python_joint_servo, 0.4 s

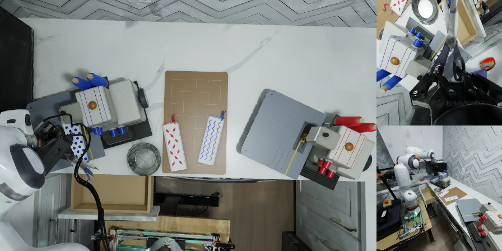R joints 25 6 14 -90 -3 99 -16, 483 371 253, 1 1 -100, -81 58 0, 51. Camera 536 -60 1147, 3 0 -100, 7 -100 0
arm.servo_j([0.435, 0.113, 0.243, -1.579, -0.047, 1.728, -0.281])
arm.gripper.move(0.051)

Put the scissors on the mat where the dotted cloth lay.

arm.servo_j([0.316, -0.087, 0.118, -1.707, -0.007, 1.647, -0.805])
arm.gripper.move(0.012)
